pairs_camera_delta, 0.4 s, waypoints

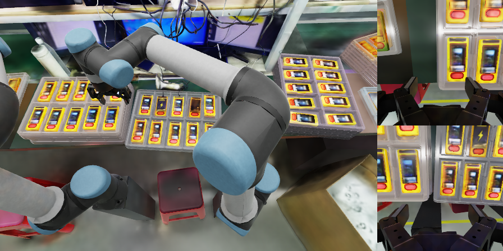R -287 -92 783, 1 48 88, 100 0 -1, 85. L -784 -111 825, 1 48 88, 100 0 -1, 68. Camera 925, 0 -48 -88

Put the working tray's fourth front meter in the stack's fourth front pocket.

R: position x=+35 y=-6 z=-28 rotation rx=+0.2 ry=-0.1 rz=+0.2 grip=+1 | L: position x=+0 y=+0 z=+0 rotation rx=+0.0 ry=+0.0 rz=-0.1 grip=-1
